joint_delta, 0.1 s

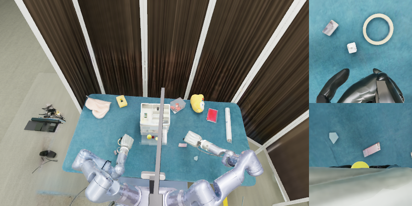R joints 37 -60 10 -86 -122 44 -9, 396 -227 152, 10 -3 -99, 40 91 1, 26, tips -5 98 110, -20 122 136, -23 80 86, -37 79 75, -49 78 59. L joints -37 -97 -11 -108 33 82 93, 356 232 70, 0 4 -100, 96 -29 -1, 37, tips 24 91 112, 45 125 135, 40 80 83, 47 80 63, 64 78 56. Camera -137 0 1352, 57 4 -82, 9 -100 2

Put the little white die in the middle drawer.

R566488457597419585584492t500500500l500500500 L530463491560485502464498i500500500
